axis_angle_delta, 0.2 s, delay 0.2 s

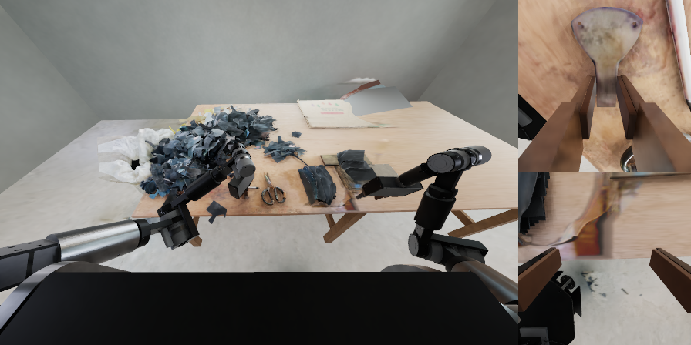R 479 -478 102, 24 1 -97, -2 -100 -2, 74. L 537 77 28, 0 0 -100, 88 -48 0, 17. Base. Camera 135 1 656, 67 0 -75, 0 -100 0

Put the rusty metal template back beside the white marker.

right position: 0.0 0.0 0.0
left position: -0.1 0.1 -0.6; rotation: 0.33 0.53 -0.78 0.2; gripper: 0.0
base: 0.0 0.0 0.0
